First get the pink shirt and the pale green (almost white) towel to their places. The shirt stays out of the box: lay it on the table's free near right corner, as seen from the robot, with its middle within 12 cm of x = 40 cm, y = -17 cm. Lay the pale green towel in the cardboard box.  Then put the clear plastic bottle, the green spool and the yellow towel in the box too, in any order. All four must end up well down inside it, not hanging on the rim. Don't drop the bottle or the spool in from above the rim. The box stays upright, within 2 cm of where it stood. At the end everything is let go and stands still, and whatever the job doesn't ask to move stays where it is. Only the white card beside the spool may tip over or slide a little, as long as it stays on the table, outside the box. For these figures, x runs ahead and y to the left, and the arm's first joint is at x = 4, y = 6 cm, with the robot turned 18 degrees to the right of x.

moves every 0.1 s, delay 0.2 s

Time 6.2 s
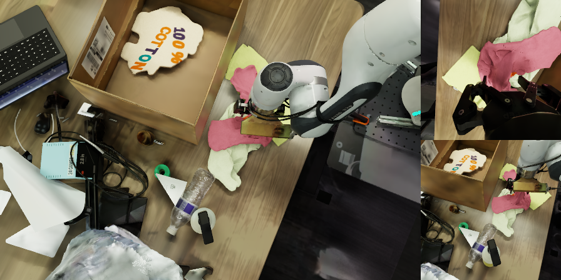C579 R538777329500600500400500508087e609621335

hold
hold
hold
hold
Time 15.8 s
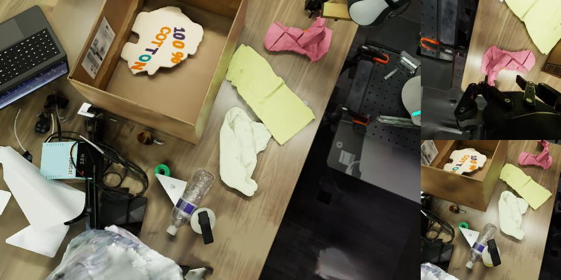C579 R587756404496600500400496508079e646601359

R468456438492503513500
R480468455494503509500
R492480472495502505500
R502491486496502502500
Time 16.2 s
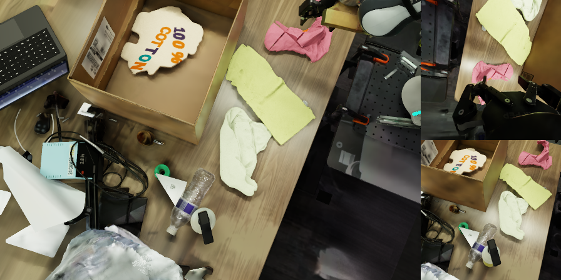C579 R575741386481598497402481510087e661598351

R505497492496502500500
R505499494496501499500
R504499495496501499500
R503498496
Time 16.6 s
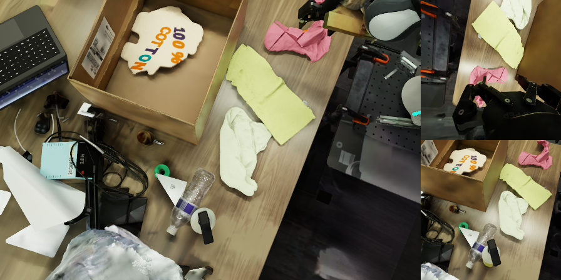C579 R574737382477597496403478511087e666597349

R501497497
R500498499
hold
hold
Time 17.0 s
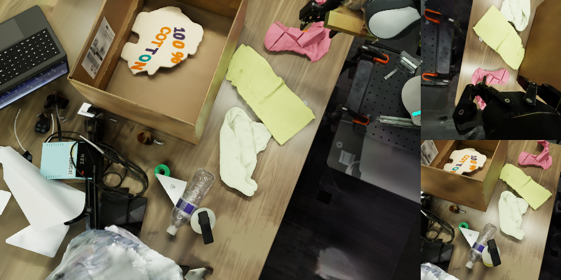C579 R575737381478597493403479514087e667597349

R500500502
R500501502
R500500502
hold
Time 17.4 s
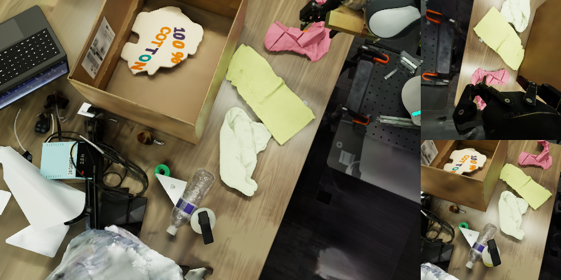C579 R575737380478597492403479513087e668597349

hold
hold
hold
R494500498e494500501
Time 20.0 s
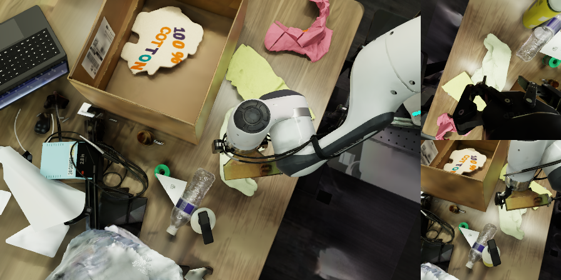C579 R521757298501600498401500488087e612620325

R499503499
hold
hold
hold
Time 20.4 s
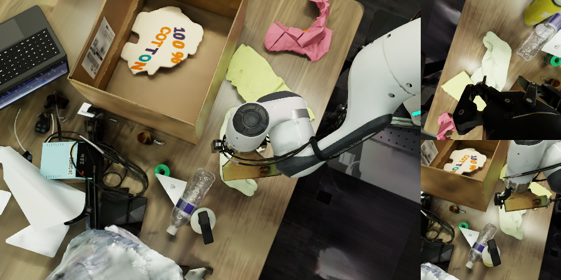C579 R521758299501600500401501489087e612621324

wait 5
R497514501500499500500
R494528503500498500500
R491538504
R488544504499498501500
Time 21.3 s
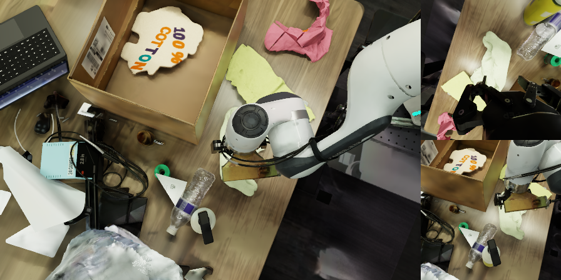C579 R521759298501600501401501489087e611622323

R486544503499497503500
R487534501498497503500
R489529499498498503500
R490524498497498503500
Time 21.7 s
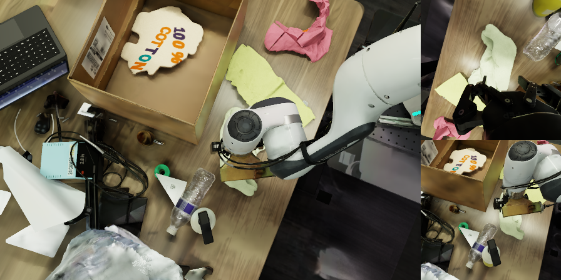C579 R520770300502600502401503488087e606628322

R491521497497498503500
R492516497497498502500
R493514497497499502500
R493513496497499502500
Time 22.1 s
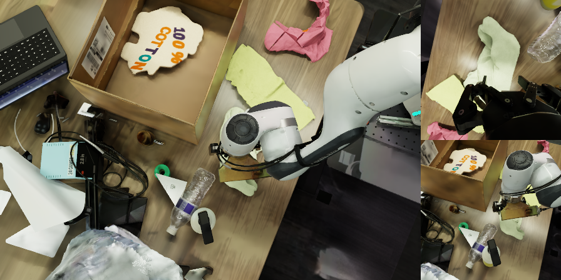C579 R520776300502600503401502488087e603632321

R493513496497499502500
R493514496497499503500
R493514496496499503500
R494514496496499503500
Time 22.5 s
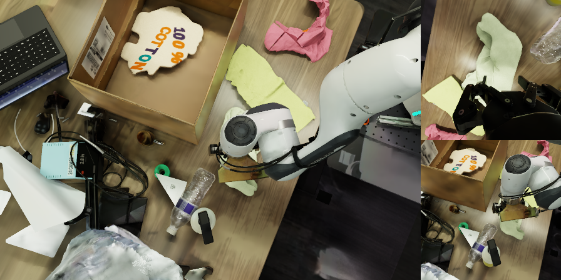C579 R519779301502600503401503488087e602634320

R495512496496499502500
R494508497497499502500
R494505496497499502500
R494504496497499502500
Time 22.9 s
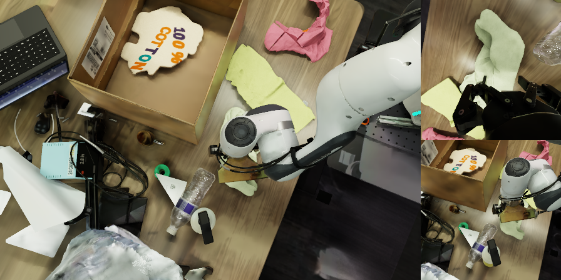C579 R519782301502600503401502488087e601636320

R495503496497499502500
R496503497497499502500
R496503497497499502500
R498503498497499501500
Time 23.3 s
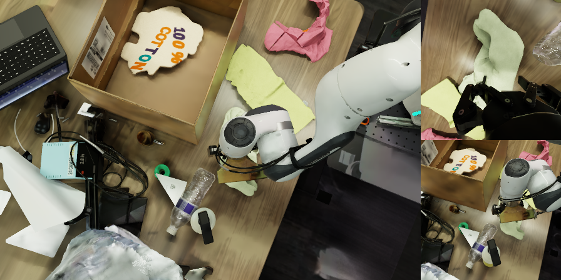C579 R519782300501600503401502487087e600637320

R499502499
hold
hold
R501499498
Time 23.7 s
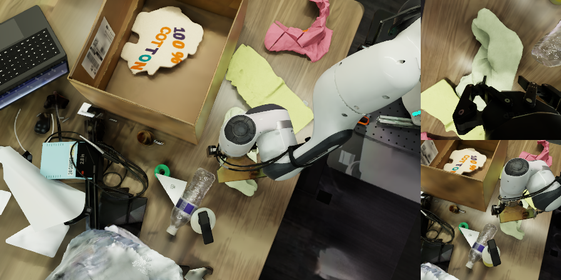C579 R518783300500600500401500486087e599637321

R501499499
hold
hold
hold
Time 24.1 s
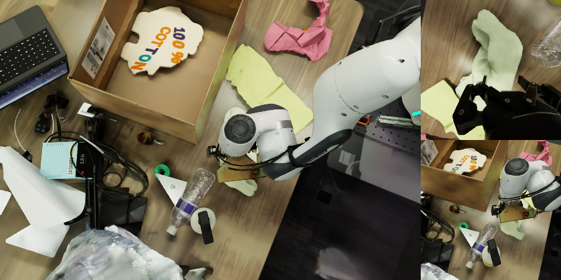C579 R518784299500600500401500486087e599637321

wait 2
R500499501501500500460
R500499501501500500460
R500499501501500500460
R500499501501500500460
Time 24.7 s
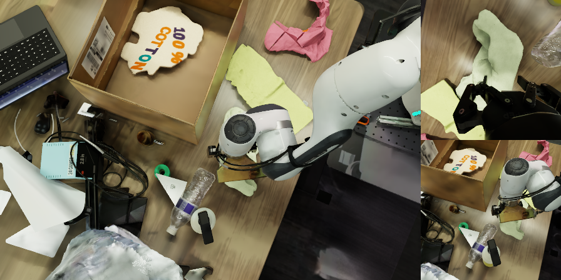C579 R518784299500600499401500486085e599637321

R501499501501500500460
R501499501501500500460
R502500500500500500460
R502500500500501500466
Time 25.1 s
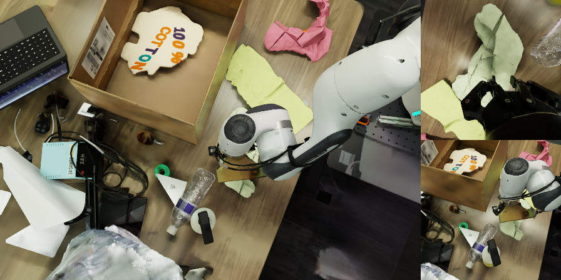C579 R517783300500600500401500486039e599637321

R503501501500501500476
R503502501500501500482
R503502501500501500482
R503501501500501500482
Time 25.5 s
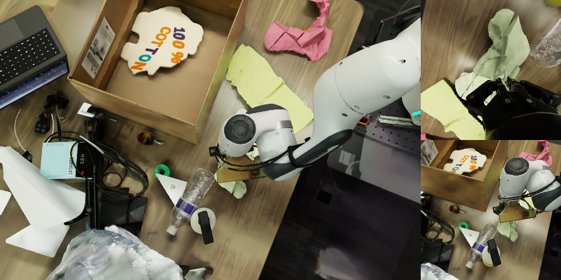C579 R517783299500600500401500486018e600637321

R502501501
hold
hold
hold
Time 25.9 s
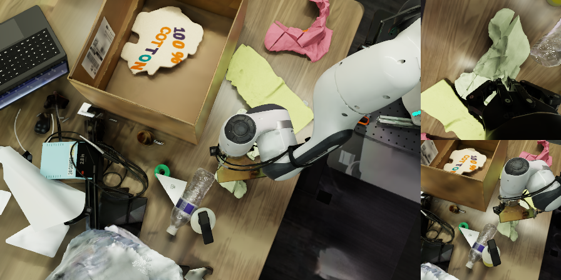C579 R517783300500600500401500486018e600637321

hold
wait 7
R500476500
R501452500
R505431507501501500490
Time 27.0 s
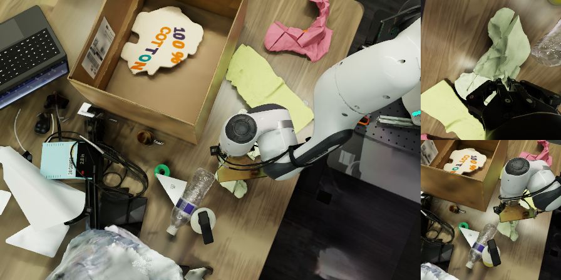C579 R518783300500600500401500487018e600636321

R511416514501503499490
R519414526501505499490
R526418536501506499490
R531423543501506500490
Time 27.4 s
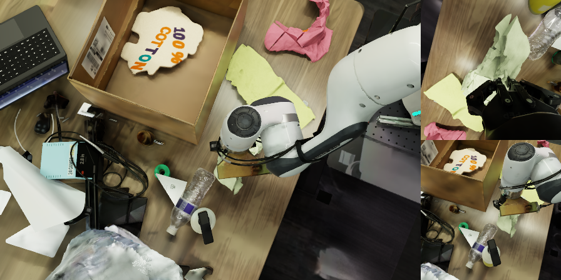C579 R517768302498600500401498489018e606627323

R533427545501506500490
R531426542501506500490
R529424538501506500490
R523419531502506501490
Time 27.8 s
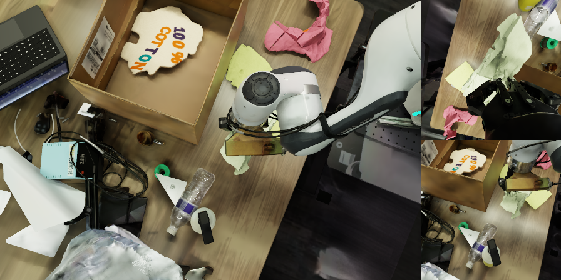C579 R523747313497600499400497497018e620613330

R519416526502506501490
R511413520502507501490
R505412515502507501490
R491415518502508502490
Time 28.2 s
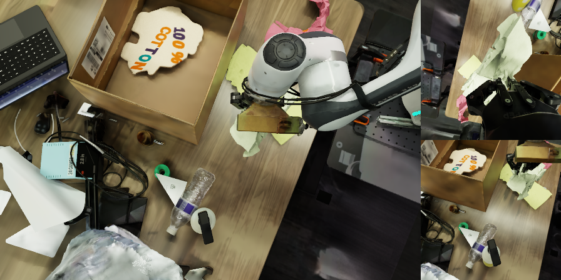C579 R529726321496600499400496504018e635604337

R477419523503509502490
R465435528504508502490
R458450532504507501490
R455463533505506500490
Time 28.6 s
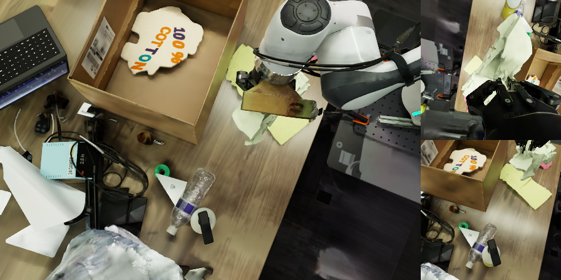C579 R528703324494600497401494512018e645600342

R462476527505505499490
R458483526504504499490
R454486526504504499490
R449486528503505499490
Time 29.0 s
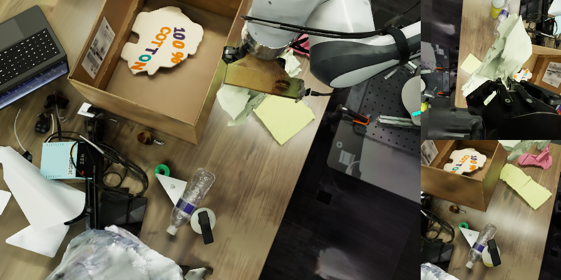C579 R521693330491600498402492518018e644600342

R456487524502504499490
R455489524501503499490
R453490524501503499490
R449489527
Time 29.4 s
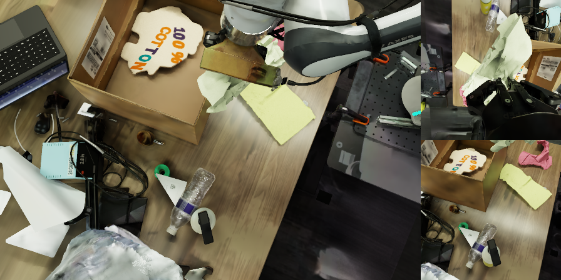C579 R510690337490600500403490523018e635604341

R457490523501501498490
R455491524501501499490
R453491524501502499490
R451491526500502499490
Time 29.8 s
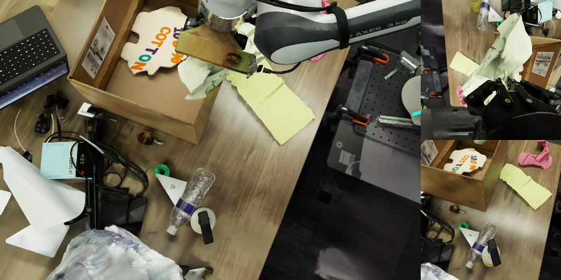C579 R499688343490599501404490527018e626608340

R457492523
R459493522500501499490
R463493519
R467493517501500499490
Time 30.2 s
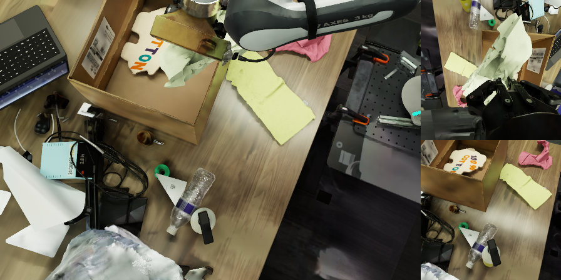C579 R490687348489599501405490531018e618613340

R471493515
R474494513
R478495512500499499490
R481495511
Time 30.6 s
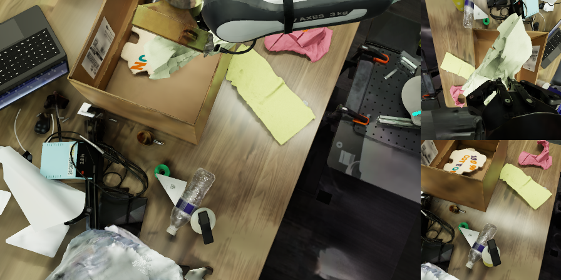C579 R482686353489599501406489533018e610620341

R483495511500499499490
R484495510
R484495510500499500490
R487496509
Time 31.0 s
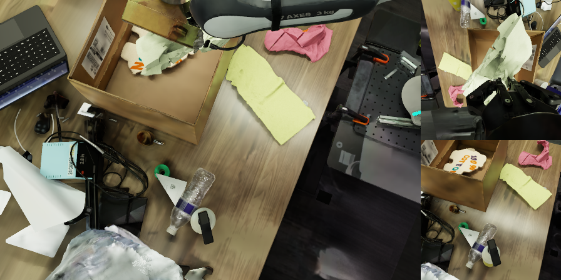C579 R479686354489599501407489534018e606624341

R490497508
R493497506
R495497505
R496496505
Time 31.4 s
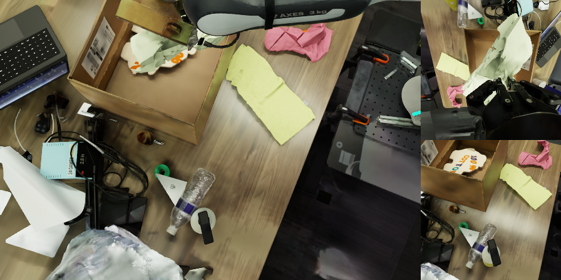C579 R476686355488599502407488534018e603626342

R497496505
R495495504
R494494502
R494493500
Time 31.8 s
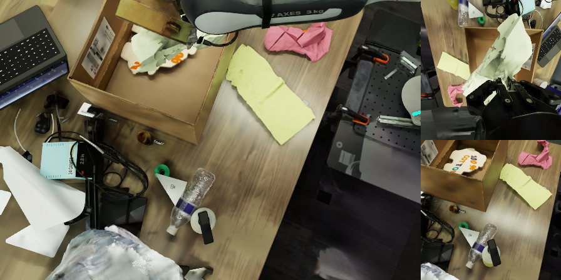C579 R476686356490600501406490534018e602628342

R496493498
R498495498
R500497499
hold
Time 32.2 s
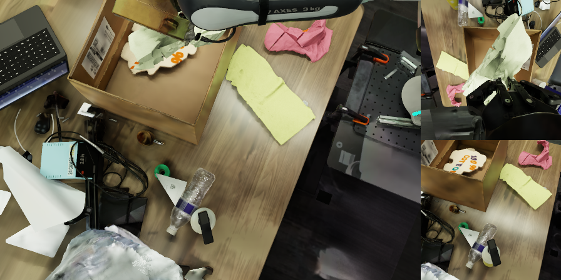C579 R474685357489599501406490533018e601629343

hold
R502501500
R502501500
R502501500
R502501500
R502501500
R502501500
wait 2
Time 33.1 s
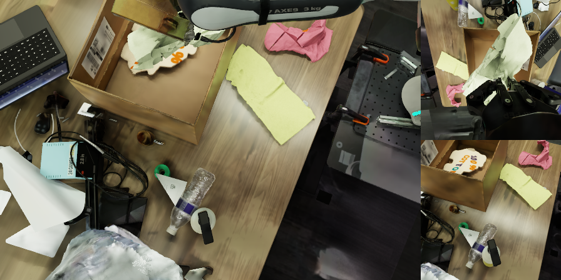C579 R474685357489599501406489533018e601630343

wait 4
R497510500501500499490e496505500
R491542500501500497490e486519501
R483589501501500495490e474540502
R477640502502500492490e461566505
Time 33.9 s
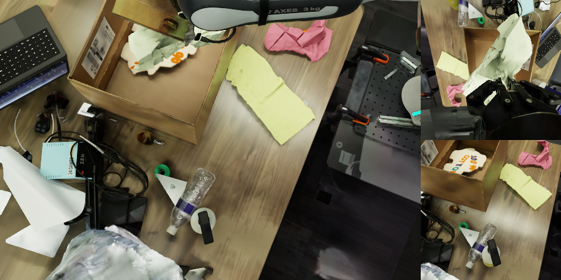C579 R475686356490600501406490533017e600631343

R477620505502500495490e466560505
R481643507502500494490e464575508
R489651508502501494490e468584510
R491610507501500496490e476568510
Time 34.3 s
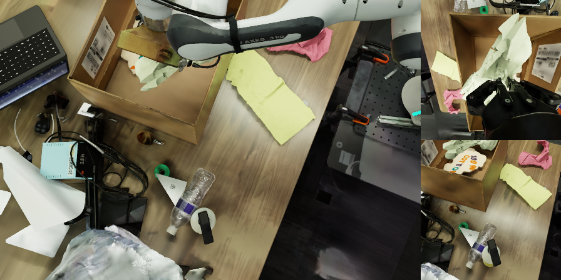C579 R473719355499600500405499532017e594642343

R497617507501501496490e480574511
R500607506500501497490e485571510
R500587505e490560509
R496557506501501501488e493544507
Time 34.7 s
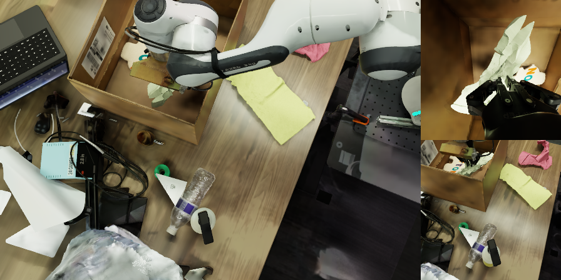C579 R475757355507600499405507532015e587659345

R491527506502501502490
R488505505502501502490
R488497504502501502490
R490498504
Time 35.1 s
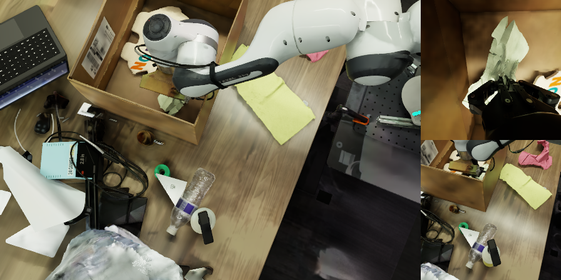C579 R478776356509600498406509532010e585669346

R494502505
R497504505
R497503503
R497501501
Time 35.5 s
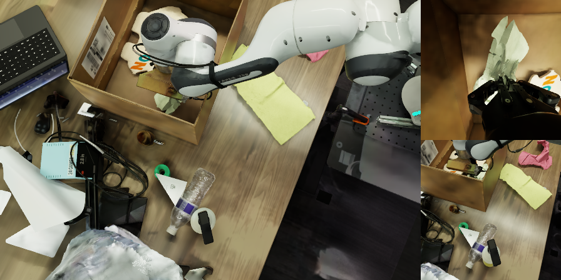C579 R475774356508600499406507533010e585671347

R497498500
R498497499
R499497499
hold
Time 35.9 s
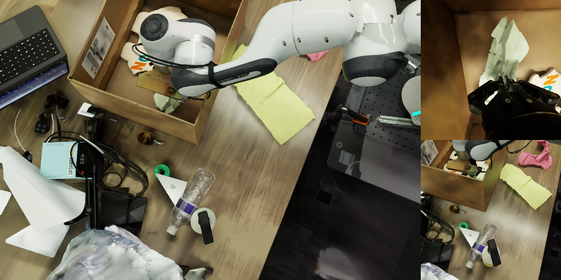C579 R475776357508600500406507533010e584673347

hold
R502500500
R502500500
R502500500
